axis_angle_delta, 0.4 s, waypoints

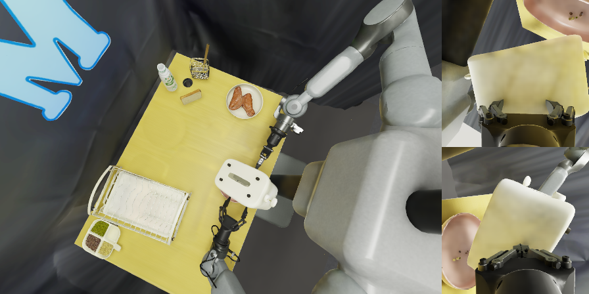R 232 9 205, 10 95 -28, 20 26 95, 0. L 248 163 204, 0 -99 11, 89 -5 -45, 80. Camera 364 87 953, 6 -14 -99, -91 -41 0

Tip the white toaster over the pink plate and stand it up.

right position: 1.1 0.0 2.5; rotation: 0.21 0.98 -0.08 9.8
left position: 0.5 -2.0 1.6; rotation: -0.05 1.00 0.05 15.5; gripper: 8.0
